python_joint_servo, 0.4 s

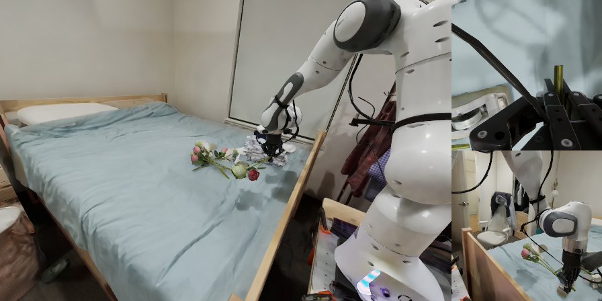R joints -28 25 -12 -124 -4 149 -120, 426 -378 123, -6 -10 -99, -100 8 6, 9. Camera 192 477 537, 48 -77 -42, -82 -57 10
arm.servo_j([-0.483, 0.431, -0.210, -2.167, -0.063, 2.598, -2.092])
arm.gripper.move(0.009)

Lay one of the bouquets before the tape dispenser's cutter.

arm.servo_j([-0.603, 0.614, -0.125, -2.169, -0.094, 2.853, -2.248])
arm.gripper.move(0.000)
